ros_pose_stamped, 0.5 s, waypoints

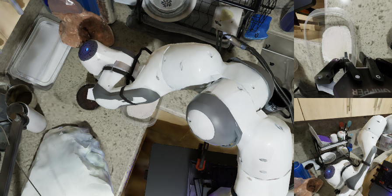R 382 402 36, -6 -29 -96, 17 94 -29, 40. Camera 50 290 1211, 26 3 -97, 11 -99 0
pose: {position: {x: 0.3817, y: 0.4022, z: 0.0355}, orientation: {x: -0.087, y: -0.985, z: 0.148, w: 0.019}}
gripper: {position: 0.0401}

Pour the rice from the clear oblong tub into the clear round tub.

pose: {position: {x: 0.3798, y: 0.4037, z: 0.0336}, orientation: {x: -0.085, y: -0.987, z: 0.138, w: 0.013}}
gripper: {position: 0.0000}
